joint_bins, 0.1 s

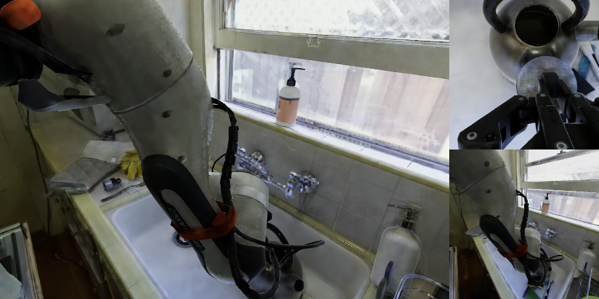R joints -56 41 23 -114 -165 182 -47, 512 -242 28, 49 -8 -87, -16 -99 1, 16. Camera 174 -527 575, 59 67 -46, 76 -65 2

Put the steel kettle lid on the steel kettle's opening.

128 128 128 128 129 127 128 1
